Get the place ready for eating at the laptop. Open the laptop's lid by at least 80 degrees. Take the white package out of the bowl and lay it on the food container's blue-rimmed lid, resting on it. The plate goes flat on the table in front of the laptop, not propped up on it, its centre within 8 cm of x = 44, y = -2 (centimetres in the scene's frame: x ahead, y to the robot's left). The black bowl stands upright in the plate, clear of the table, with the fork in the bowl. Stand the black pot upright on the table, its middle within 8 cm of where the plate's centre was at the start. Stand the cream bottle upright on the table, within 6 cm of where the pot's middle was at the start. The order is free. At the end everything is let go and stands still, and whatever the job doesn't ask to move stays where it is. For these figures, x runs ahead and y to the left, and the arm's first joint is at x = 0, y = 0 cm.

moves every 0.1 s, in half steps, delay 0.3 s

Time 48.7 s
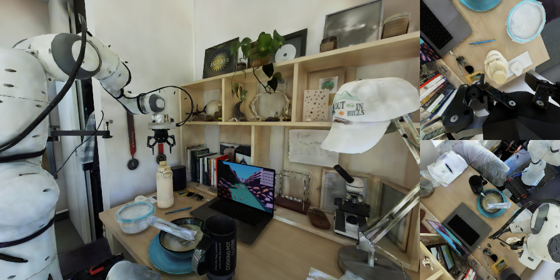C507 R436549481502600501403502475088e400459367

R495516529
R494516524
R495516522
R494516519
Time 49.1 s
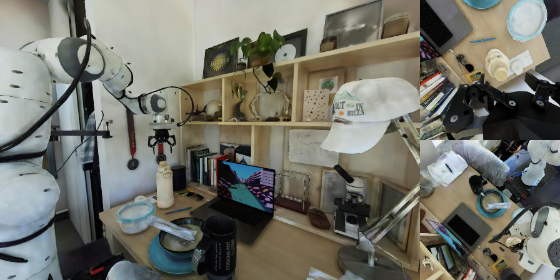C507 R436549483502600501403502474088e401460369

R494516519
R495514518
R499510515
R502506508
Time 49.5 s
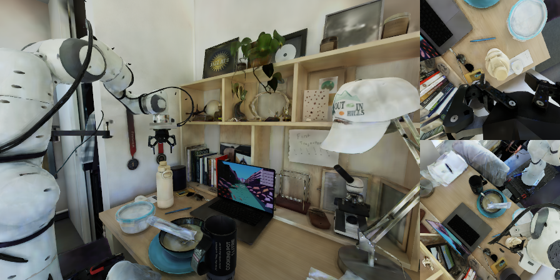C507 R435550484501600501403501474088e402461370

R504500502
R503496499
R502496496
R500496496
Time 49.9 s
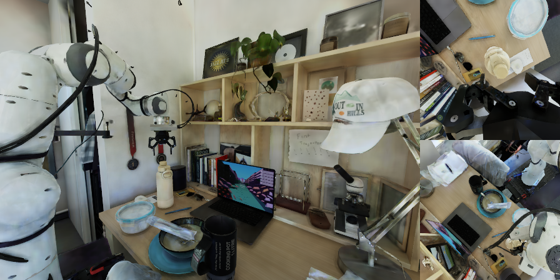C507 R435552487500600500404500473088e403462372

R498498495
R498498495
R498498495
R498498495
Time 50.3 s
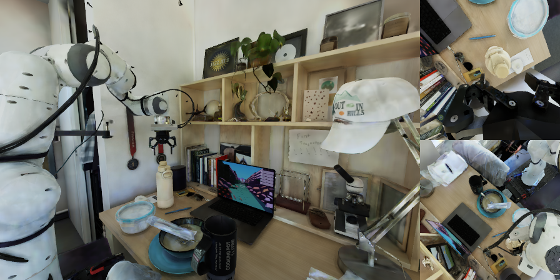C507 R435551487500600500404500474088e403462373

R498498495
R498498495
R498498495
R498500495
R498500495
R498502495
R497502496
R499502497
hold
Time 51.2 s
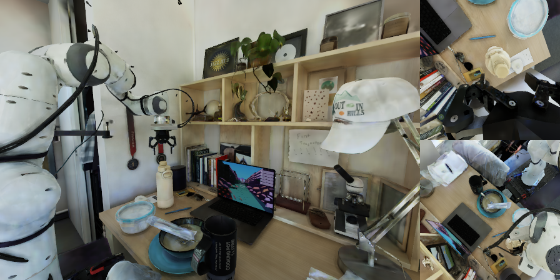C507 R435551486500600500404500474088e403462372

hold
hold
hold
R504522502502496501500
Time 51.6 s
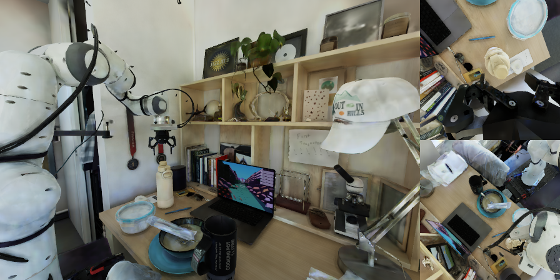C507 R435551486500600500404500474088e403462372

R504544500502492501500
R506564501502490501500
R507576504502488501500
R507562508502490501500
R508558511502492501500
R508550514503494499500
R508546514
